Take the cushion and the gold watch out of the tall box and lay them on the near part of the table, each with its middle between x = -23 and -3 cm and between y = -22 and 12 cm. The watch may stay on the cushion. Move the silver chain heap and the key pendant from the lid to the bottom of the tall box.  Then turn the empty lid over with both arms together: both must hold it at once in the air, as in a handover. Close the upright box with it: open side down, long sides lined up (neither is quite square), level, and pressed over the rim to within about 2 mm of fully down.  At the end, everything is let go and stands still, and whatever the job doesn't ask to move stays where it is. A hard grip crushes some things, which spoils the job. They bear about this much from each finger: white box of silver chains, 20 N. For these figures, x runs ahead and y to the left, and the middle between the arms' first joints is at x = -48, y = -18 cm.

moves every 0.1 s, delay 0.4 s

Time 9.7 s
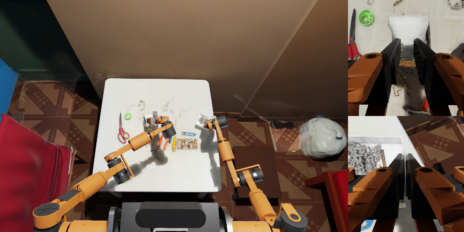C565 R572857407520588543591500458002e586779300 L474840402474589538596520518015e441759316

L500500500500500500505
hold
L500500500500500500505
L500500500500500500505
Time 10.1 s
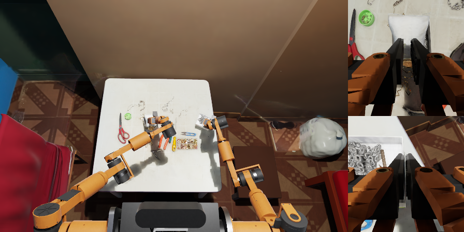C565 R572857407520588543591500458002e586779300 L474840402474589538596520518008e441759316

hold
L500500500500500500505
L500500500500500500505
hold
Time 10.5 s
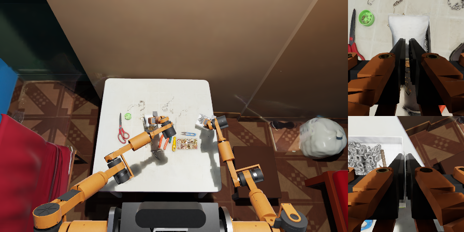C565 R572857407520588543591500458002e586779300 L474840402474589538596520518003e441759316

hold
R498499496 L500500499500501499514
R496497493 L499501499500501499508
R492493485500498500500 L498502498499501498518
R488491478500497500500 L498502496499503496512
R481493470500495500500 L497502495499503496526
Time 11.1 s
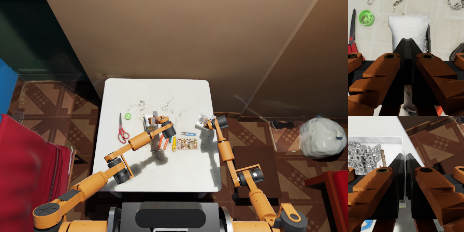C565 R572856407520588543591500458002e586780299 L474839402475589538596520518001e440759316

R475493464500494500500 L496504494499503496519
R469497459500494500500 L497503495499503495528
R464500458500493500500 L496503495499503495519
R462502457499492500500 L496502495499503496527
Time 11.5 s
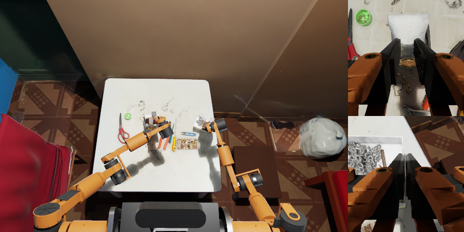C565 R567852399518588545593500463002e586784292 L473840400479590538598516514023e435763315

R461502457499492500500 L497503495499503496518
R460501457500492500500 L498502497500502497517
R461501456500492500500 L498501498500501498509
R461502456500492500500 L499500499500501499505
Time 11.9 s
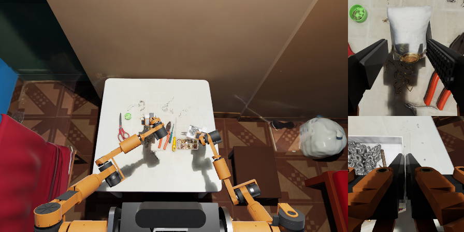C565 R552852381513588546596500472002e583790279 L472841398487592537599510510055e428767313

R461502457500491500500
R461502457500492500500
R462503458500493500500
R465508462500494500500e497502484
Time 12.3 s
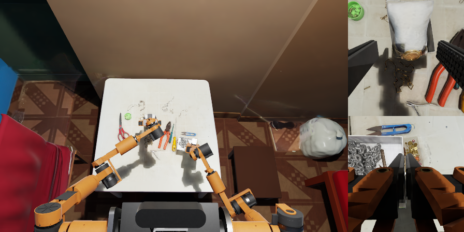C565 R538852365509588547598500483002e579793268 L471842398490592537599507508070e425769312

R469512466500495500500e499502489
R475518472500496500500
R481522477500498500500
R485521482
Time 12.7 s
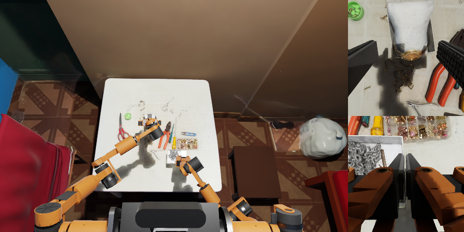C565 R520855345503588547600500495002e575795256 L471842398491592537599507507070e424769312

R487520486500499500500
R492516492e502501503
R496513496e505501506
R499510500
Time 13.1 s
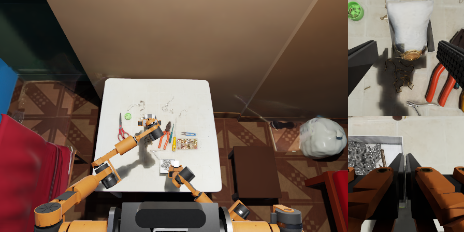C565 R512863334501588547600499499002e574795252 L471842398491592537599507507070e424769312

R500508500
R500505500
R500504500
hold
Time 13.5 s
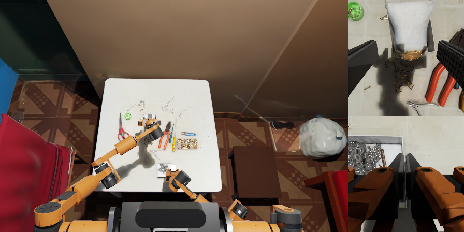C565 R509869332501588547600499499002e574795252 L471842398491592537599507507070e424769312

Re504501505
Re504501505
hold
hold
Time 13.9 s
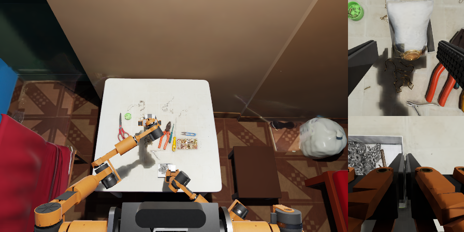C565 R509870333501588548600500499002e574795252 L471842398491592537599507507070e424769312

hold
R500500500500499500515 L501506502502500501500
R500500500500499500515 L501512505504499503500
R500500500500500500512 L501520508505500505500
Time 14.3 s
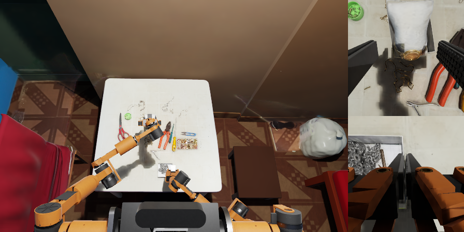C565 R509870333501588548600500499002e575795253 L471842398491592537599507507070e424769312

L503525511507500506500
R500496498 L501525511505500504500
R500492496e505501504 L501522510
R500484492e506501502 L500517509e514496499
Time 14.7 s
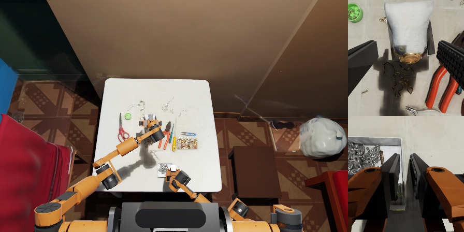C565 R509870333501588548600499500015e575795253 L472846400488590542599510508070e427769311

R501477489 L501512508e513496500
R506472488498505501500 L501509505
R511470488497509503500 L500505503
R520470492496517505500 L499502501
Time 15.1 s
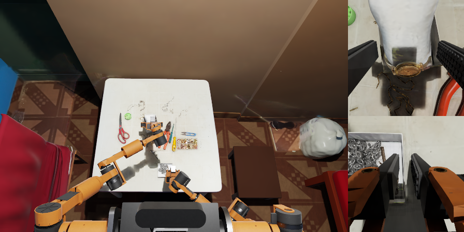C565 R509867331501588548600500500015e576796253 L472856404484588546599513509070e432768311

R527471494494524506500
R532477496491530507500e491497504 L500500500500500500492
R533484497490534508500e492497508 L500500500500500500492
R534487499490535509505 L500501500500500500484
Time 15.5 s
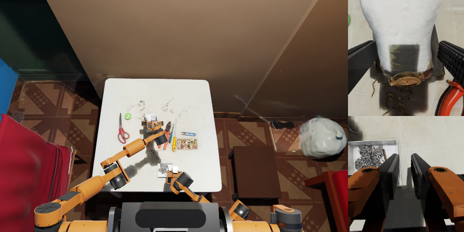C565 R514854326503590544599503485015e575796251 L473858406485587546599513508072e435767311

R534488498490536509505 L499501500500500500484
R535489497490537509506 L499501499500500500484
R534489497490537509500e500498513 L495504497499499501484
R532489498490535509505e505499517 L498501498499500501484
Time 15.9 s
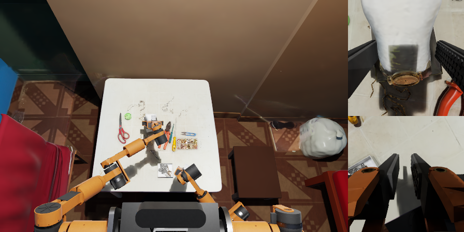C565 R527847325510595530583508445016e572794252 L474857407485587547599512508066e435767311

R532489500491533509500 L496503496499499501484
R523492499494524506500 L498501498500500500492
R514495499496515504500 L498502498499500500492
R506498499498507502500e508501507 L498502498499500501492
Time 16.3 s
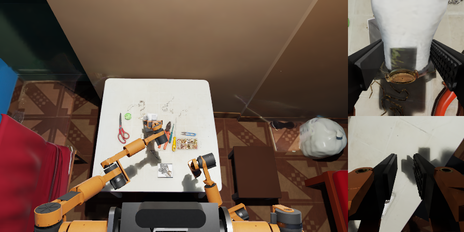C565 R543842324507599507534505406021e569793255 L474856407486587548599512508052e435767312

Re509502505 L499501498
L498502498
L498502499
L499501499
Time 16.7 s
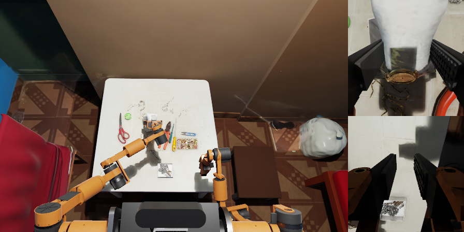C565 R550840323501600500509500400022e570792258 L474856407485587547599512509052e435767311

L499501498
L498502499
L499502499
L499501498
L499501499
L498502499
L499502499
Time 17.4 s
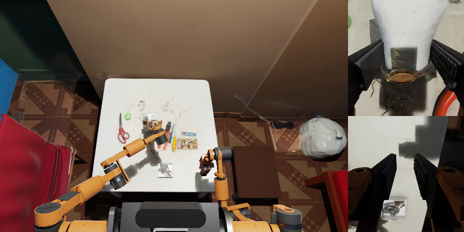C565 R550840323501600500508500400022e571793259 L474856407485587547599513508052e435767312

L499501499
L499501498
L499502499
L498502499
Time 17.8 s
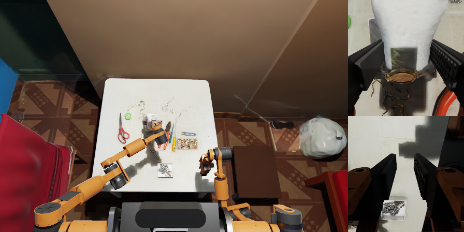C565 R550840323501600500508500400022e571793259 L474856407485587547599513509052e436767312

L499501499
L499502499
L499500498
L499498498
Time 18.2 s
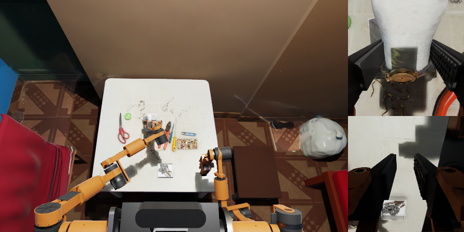C565 R550840323501600500508500400022e571793259 L474856407485587547599513509052e435767311

L498495498
L499492498
L500490499
L501488499
L501489499
L500490499
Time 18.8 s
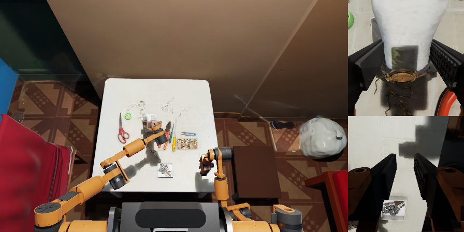C565 R550840323501600500508500400022e571793259 L472856405484587546599514509052e435767311

L500492499
L500495500
hold
hold
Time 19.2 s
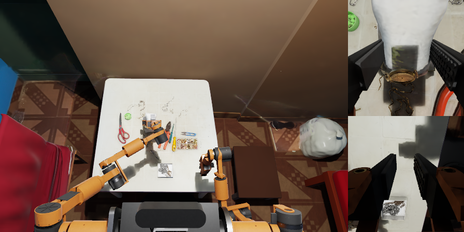C565 R550840323501600500508500400022e572793259 L472851405484587546599514509052e433768311

hold
hold
L500497500
L501494500
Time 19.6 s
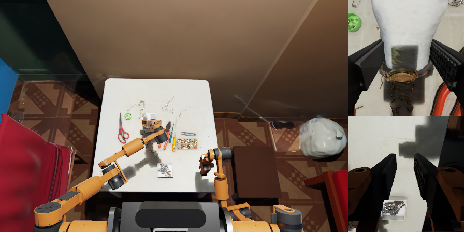C565 R550840323501600500508500400022e572793259 L472850404484587546599514509052e433768311

L501487500
L501480500
L501475496499498498490
L500473493498497497490
L495480483494493493490
L490487474490488489490
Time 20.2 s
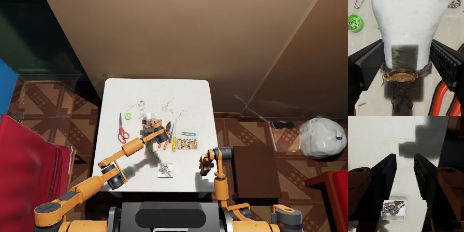C565 R550840323501600500508500400022e572793259 L473845404484588545599514509052e432768312

L486494466487484486490
L485500461484481483490
L485505459484481483490e475511492
L485507459484481483490e472513489
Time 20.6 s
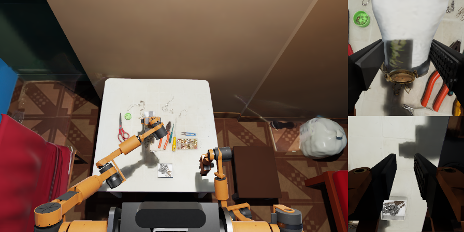C565 R550840323501600500508500400022e572793259 L471835397488592536598505518052e428769311

L483512459484481483490
L484514459484481483490
L485516458484481483490
L485517459484481483490
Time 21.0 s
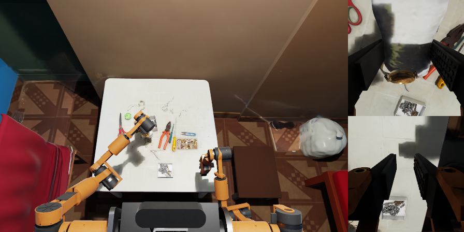C565 R550840323501600500508500400022e572793259 L465837380506599513588489546052e420774306

L484518458484481483490
L485516459484481482490
L486516460484481483490
L485516459483480483490
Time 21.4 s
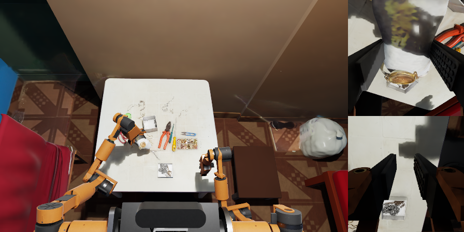C565 R550840323501600500508500400022e572793259 L460842365527596497570482569052e413781297

L485516460484481483490
L486516462485482483490
L489517470488486487490
L492517478491489491490
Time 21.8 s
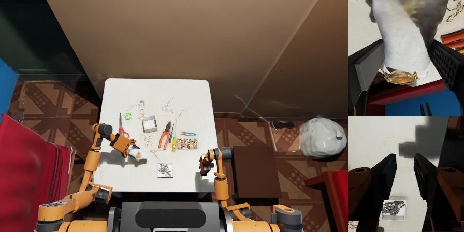C565 R550840323501600500508500400022e572793259 L453849348554583487543487590052e408788283

L496517488495494495490
L498518495
L499516499
L500514500
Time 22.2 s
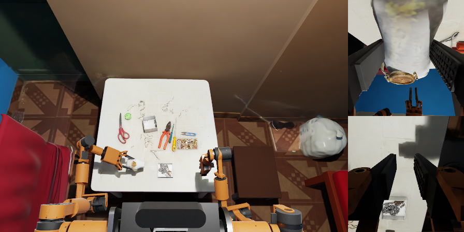C565 R550840323501600500508500400022e572793259 L448856334575565488517500599052e404792271

L500510501
L500506500
L500503500
hold
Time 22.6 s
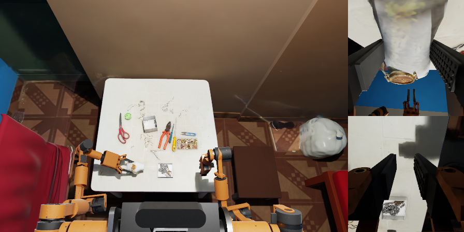C565 R550840323501600500508500400022e572793259 L448863332576564488515501599052e403793270

hold
hold
hold
L500500500500500500521
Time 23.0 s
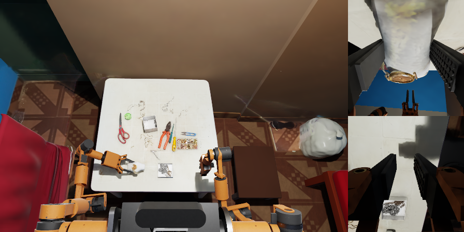C565 R550840323501600500508500400022e572793259 L448864332576563488515502599052e403792271

L500501500500500500521
L500500500500500500517
L500500500500500500505
hold
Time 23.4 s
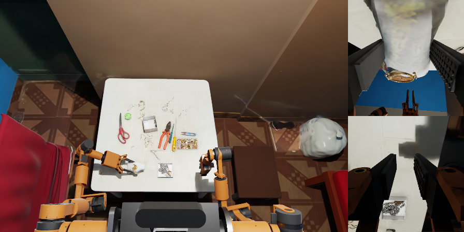C565 R550840323501600500508500400022e572793259 L448864333576564488515501599055e403792271

hold
hold
hold
hold
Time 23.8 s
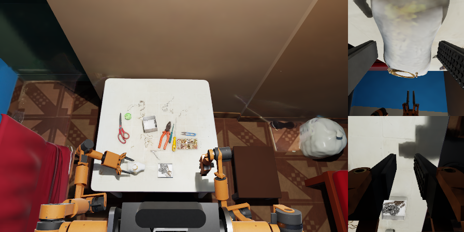C565 R550840323501600500508500400022e572793259 L448864332576564488515501599071e402792271

L498496500
L496493501
L492486502
L488479502
L487471502503504503500
L488466502506508505500
L495465500511514508500
L501465498515518511500
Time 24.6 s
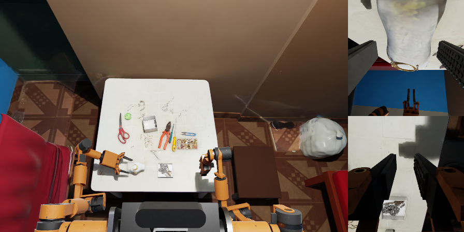C565 R550840323501600500508500400022e572793259 L445859332576564487515502599071e401792270

L517477492517521514492
L530490488518523515492
L539496485519525515486
L541500485520525515491
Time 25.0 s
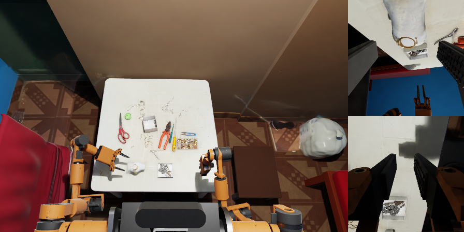C565 R550840323501600500508500400022e572793259 L442844333565574485534489593071e401793270

L542501484520525515487e524506488
L542501484520525516492e523505491
L543502486519525516487
L543504488519526515492
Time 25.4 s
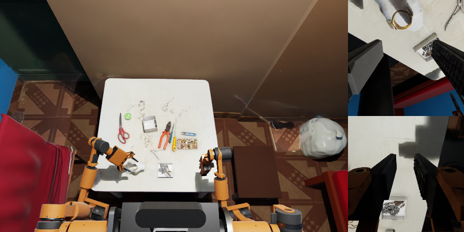C565 R550840323501600500508500400022e572793259 L454842328543589488564479573058e406794268

L544508494520525515489
L545514497520524515494
L538516499516521512493e529501487
L531517501513517510500e529502480
